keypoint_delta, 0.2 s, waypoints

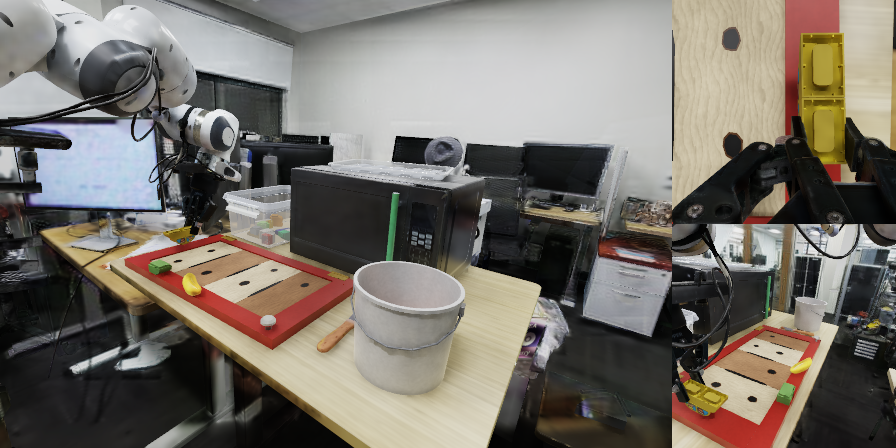R -398 288 882, -23 92 -33, -82 1 58, 31. Camera 354, 1 27 96, 100 -5 0

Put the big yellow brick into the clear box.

R500492498471499516521498482
